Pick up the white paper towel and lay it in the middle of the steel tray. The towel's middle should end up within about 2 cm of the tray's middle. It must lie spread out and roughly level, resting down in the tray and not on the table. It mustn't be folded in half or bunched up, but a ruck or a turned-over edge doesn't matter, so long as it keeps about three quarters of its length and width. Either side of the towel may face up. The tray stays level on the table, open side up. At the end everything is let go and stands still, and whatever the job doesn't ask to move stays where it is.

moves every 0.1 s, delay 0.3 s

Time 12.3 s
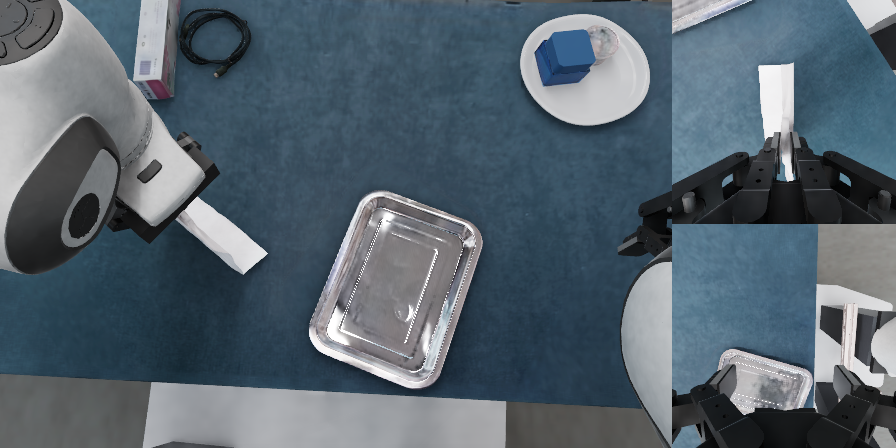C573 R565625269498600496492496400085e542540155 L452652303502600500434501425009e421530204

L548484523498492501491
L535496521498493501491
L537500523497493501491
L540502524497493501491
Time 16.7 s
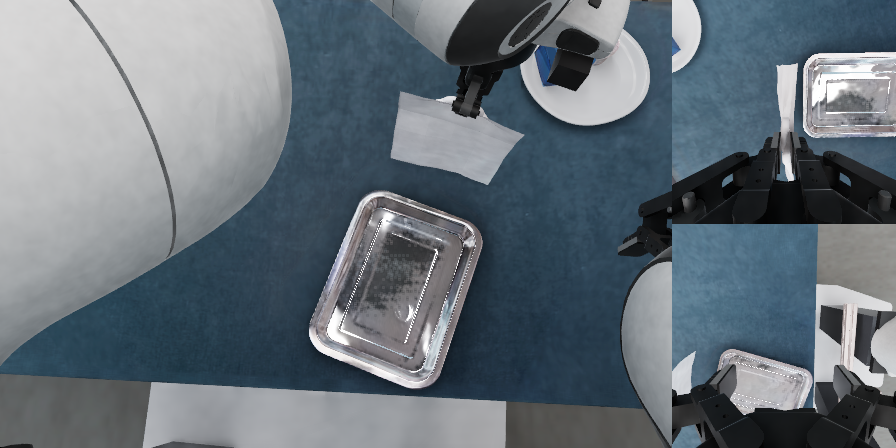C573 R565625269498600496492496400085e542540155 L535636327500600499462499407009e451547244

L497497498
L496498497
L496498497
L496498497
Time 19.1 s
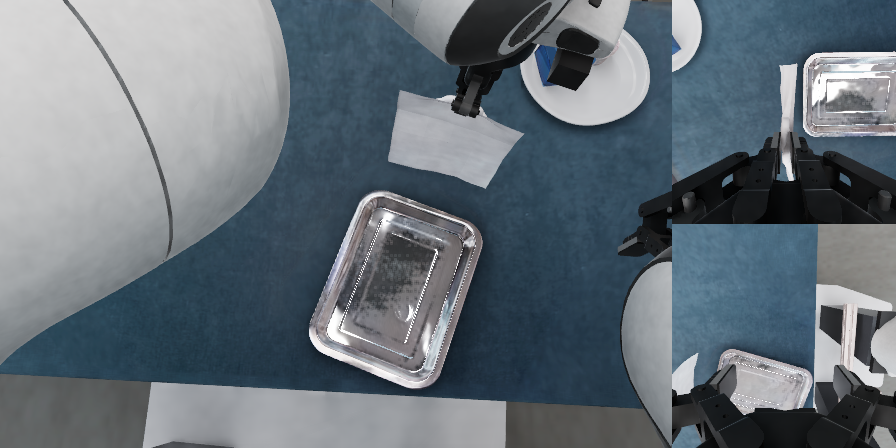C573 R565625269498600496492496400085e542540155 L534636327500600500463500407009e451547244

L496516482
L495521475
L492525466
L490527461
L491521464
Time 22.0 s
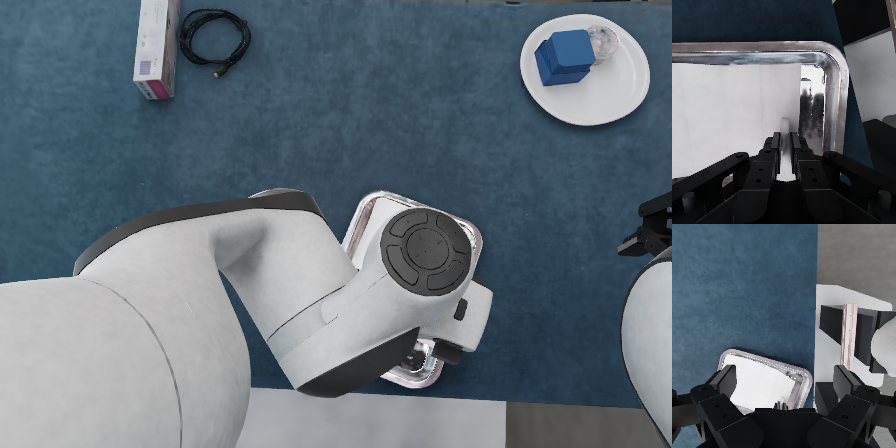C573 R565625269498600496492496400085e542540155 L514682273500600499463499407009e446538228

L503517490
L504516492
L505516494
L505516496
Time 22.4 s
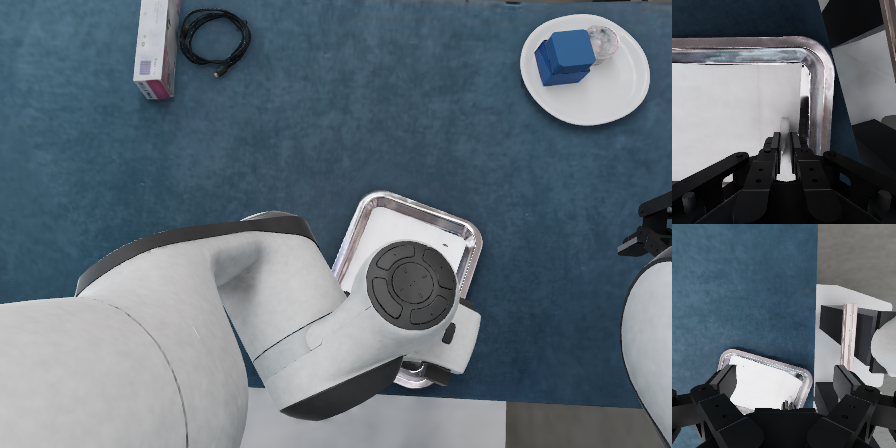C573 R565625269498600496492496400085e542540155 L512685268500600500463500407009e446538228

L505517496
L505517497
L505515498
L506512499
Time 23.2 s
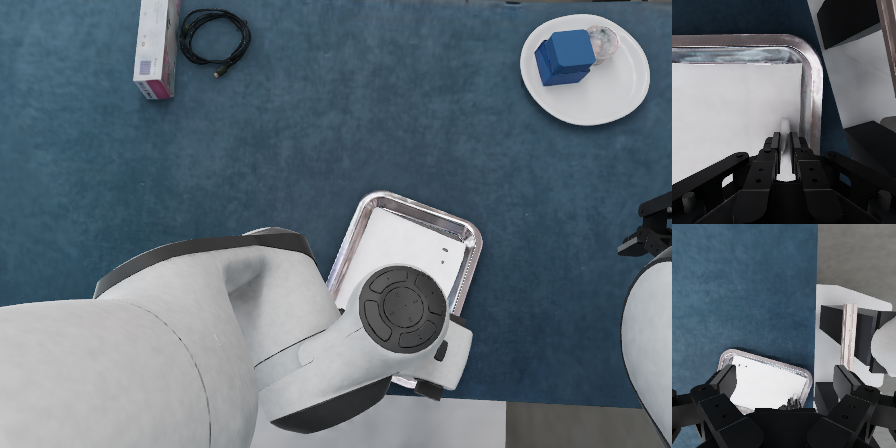C573 R565625269498600496492496400085e542540155 L511690265500600500463500407009e448539230

L506506502
L506503503
L505501504
L503499503
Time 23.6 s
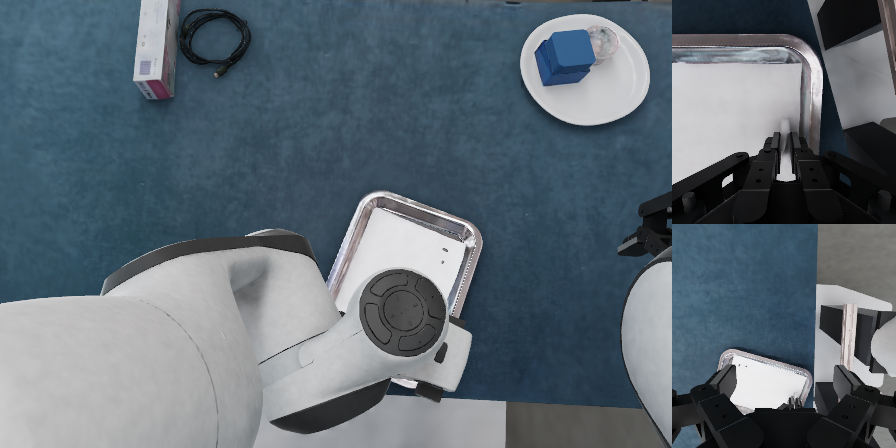C573 R565625269498600496492496400085e542540155 L511691265500600500464500407009e449540230

hold
L499498500
L498498499
L498499499
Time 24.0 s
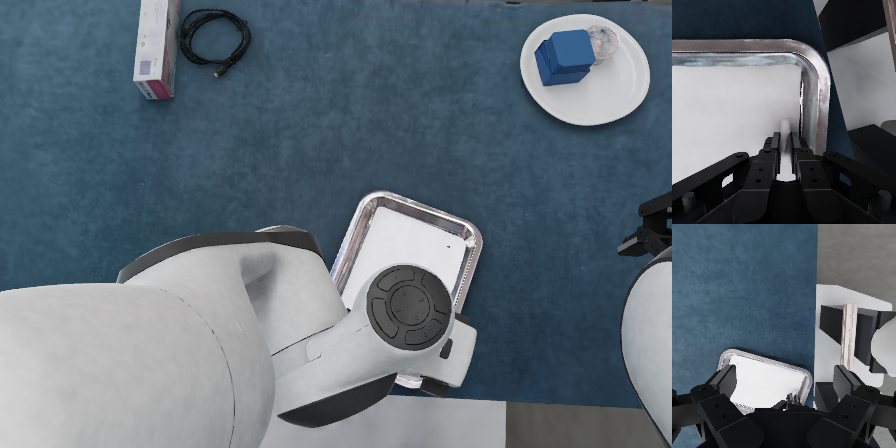C573 R565625269498600496492496400085e542540155 L513692266500600500464500407009e450541232

L498499499
L498499499
L498499499
L498499499
L498499499
L498499499
L498498499
L499498499
L499498500
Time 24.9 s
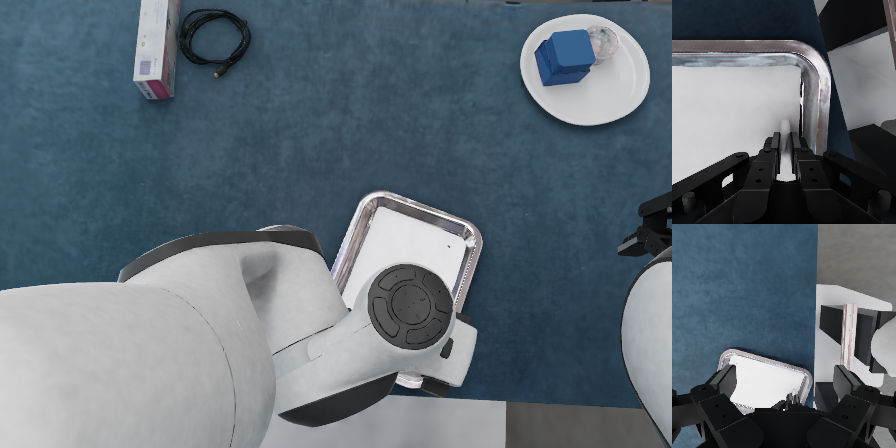C573 R565625269498600496492496400085e542540155 L513692266500600499464499407009e450541232

L499498500
L499498500
L499498500
L499498500500500500515
L499498500500500500515
L499498500500500500515
L500498500500500500505
L500498500
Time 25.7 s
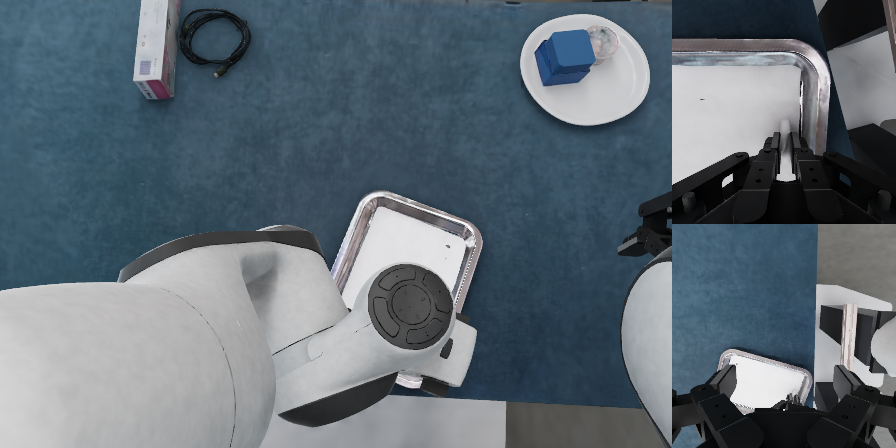C573 R565625269498600496492496400085e542540155 L513692265499600499464499407014e450541232

hold
hold
hold
hold
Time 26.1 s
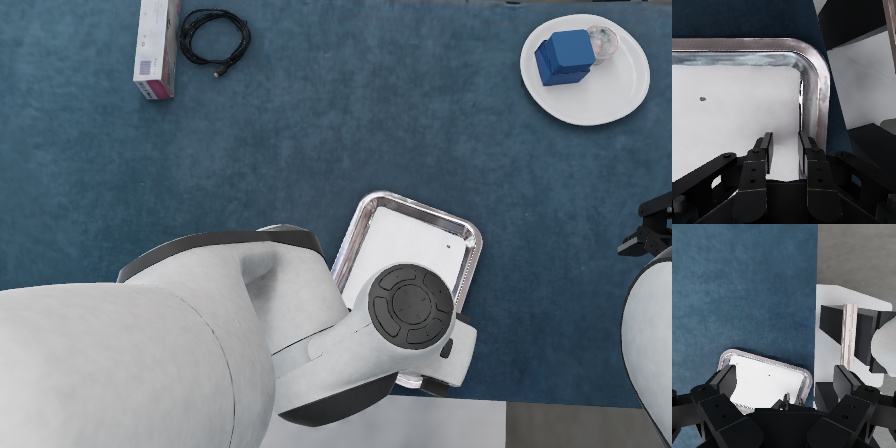C573 R565625269498600496492496400085e542540155 L513692266499600499464499407024e450541232

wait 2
L500490499500500499506
L500479499500500499506
L500461501500500499540
L500447504500501499540
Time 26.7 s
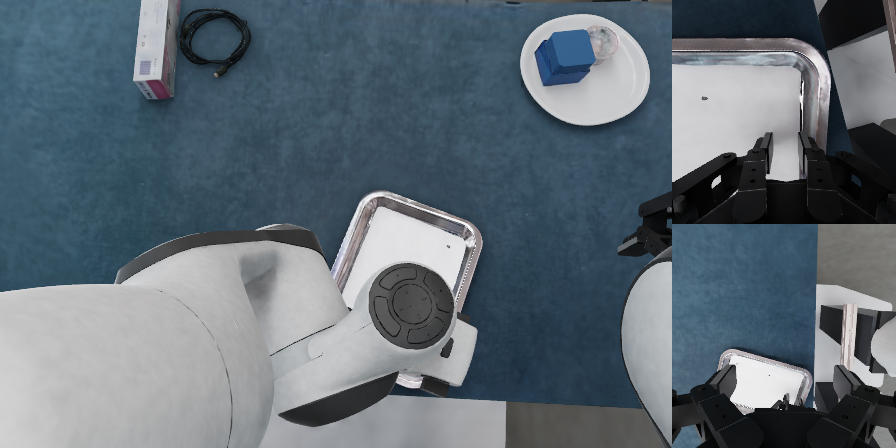C573 R565625269498600496492496400085e542540155 L513692266499600500464499407025e450540231

L500435509500501499540
L501429513501501499540
L504427518500501499528
L507429521500501499516
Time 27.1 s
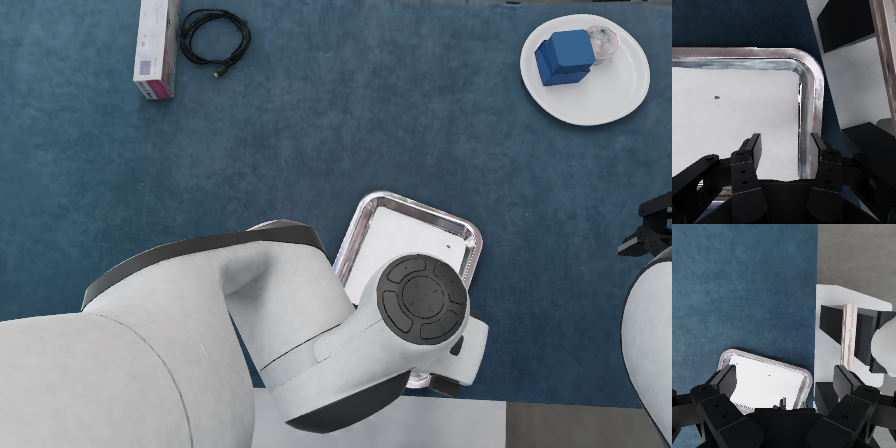C573 R565625269498600496492496400085e542540155 L514683266499600499464499407051e445537225

L508451517
L507475511
L505495505497501498500
L504505502497501499500
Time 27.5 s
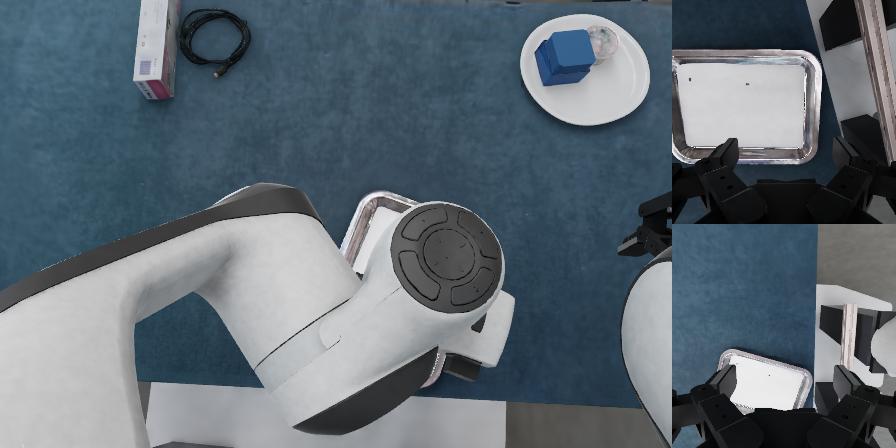C573 R565625269498600496492496400085e542540155 L514661271498600502464501407085e436532213

L504506502497501499500
L504506502497501499500
L505506502497501499500
L505506502
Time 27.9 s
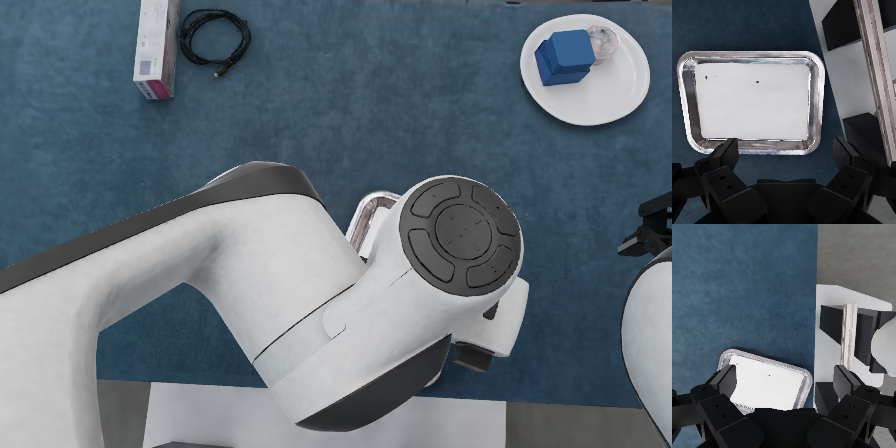C573 R565625269498600496492496400085e542540155 L514655272499600502464502407085e433532210

L505505502
L506502502
L505500502
L503499501
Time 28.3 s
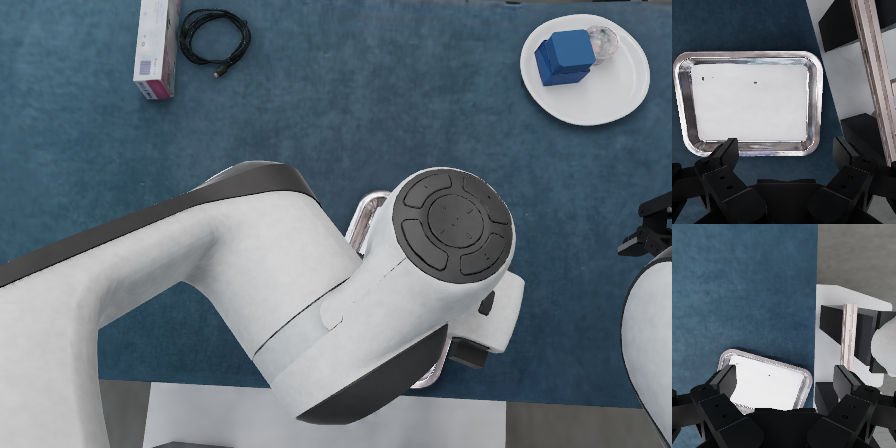C573 R565625269498600496492496400085e542540155 L514657272499600500463500407085e434532211

hold
hold
hold
hold
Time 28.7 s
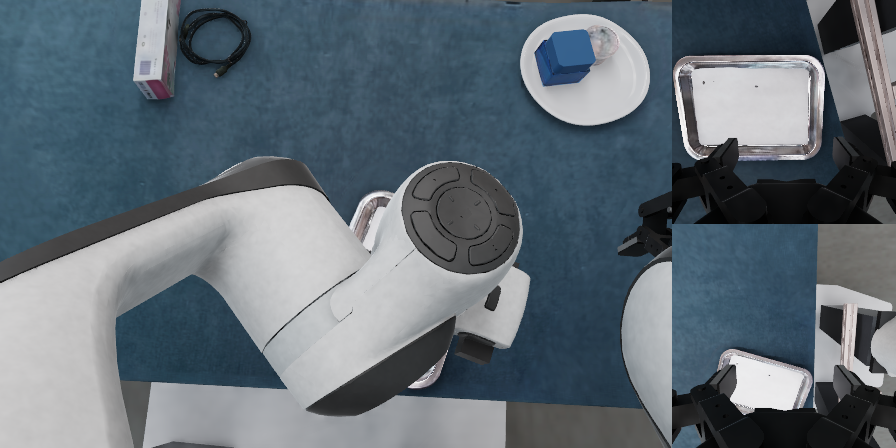C573 R565625269498600496492496400085e542540155 L516657273499600499463499407085e435532213

hold
hold
hold
hold
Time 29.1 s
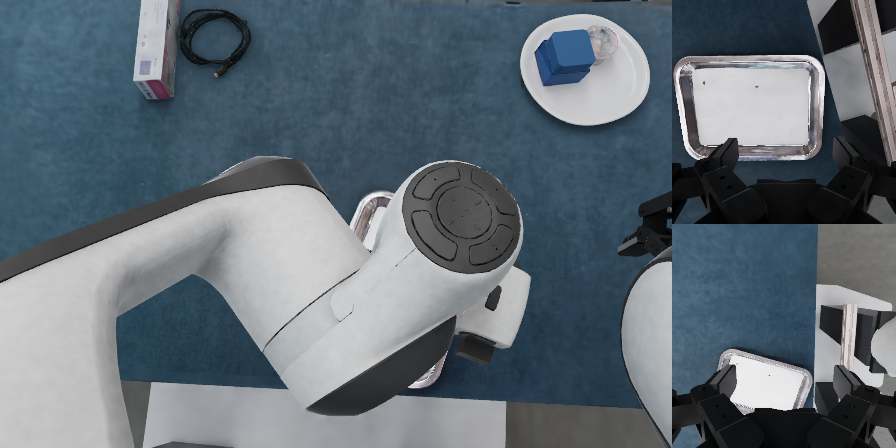C573 R565625269498600496492496400085e542540155 L516657273499600499463499407085e435532213

hold
hold
hold
hold
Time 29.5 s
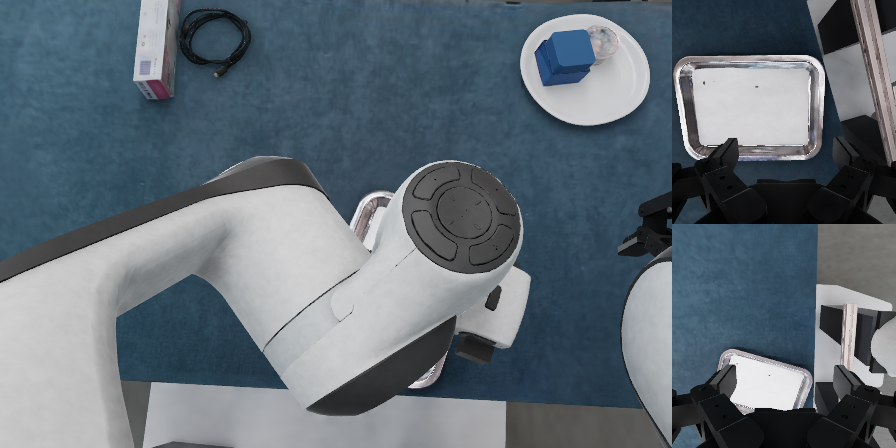C573 R565625269498600496492496400085e542540155 L516657273499600499463499407085e435532213

hold
hold
hold
hold
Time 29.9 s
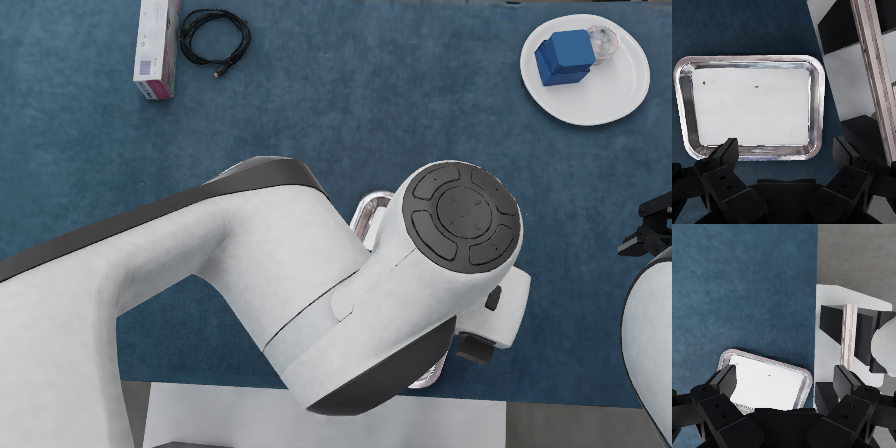C573 R565625269498600496492496400085e542540155 L516657273499600499463499407085e435532213

done
